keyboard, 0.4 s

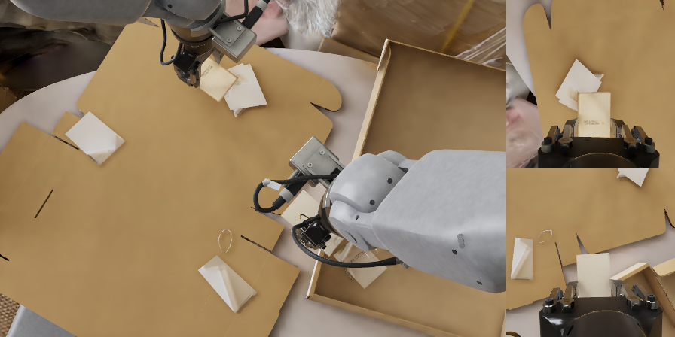R 89 1014 199, -13 98 11, 68 0 74, 45. L -72 1057 444, 2 100 2, -62 3 -79, 48. Camera 1118, 0 96 26, 100 0 0

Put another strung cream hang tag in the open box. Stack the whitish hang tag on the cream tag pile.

R> d58 s4 e1 x6 L> d21 f2 s5 e11 x7
